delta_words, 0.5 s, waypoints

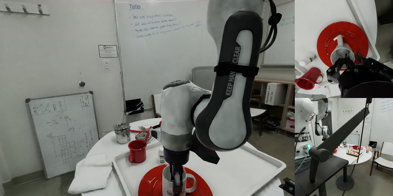R 73 400 366, 0 100 0, -11 0 -99, 32. Camera 480, -1 26 97, 100 4 0

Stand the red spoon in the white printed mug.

R left 2 up 63 away 5 tipaway 0 open 1
